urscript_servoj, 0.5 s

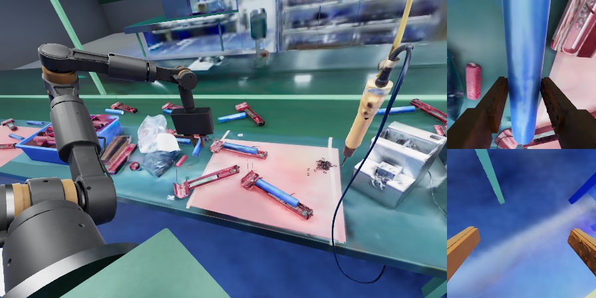R joints 116 -88 74 75 -9 -50 -157, 571 -439 -232, 66 -3 -75, -4 -100 1, 72. L joints -67 27 75 -102 -109 66 -54, 478 635 67, -1 1 -100, 57 -82 -1, 26. Base. Head 46 42. Camera 127 39 554, 49 62 -62, 70 -70 -15
servoj([2.0209, -1.5371, 1.2985, 1.3160, -0.1653, -0.8668, -2.7464]) # right
rq_move(0) # right
servoj([-1.1747, 0.4643, 1.3095, -1.7752, -1.8961, 1.1543, -0.9348]) # left
rq_move(164) # left
set_base([0.000, 0.000, 0.0000])
set_head([0.8067, 0.7323])

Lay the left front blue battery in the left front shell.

servoj([-1.2724, 0.3544, 1.2608, -2.1052, -1.7399, 1.2408, -0.3562]) # left
rq_move(178) # left
set_base([0.000, 0.000, 0.0001])
set_head([0.8081, 0.7312])
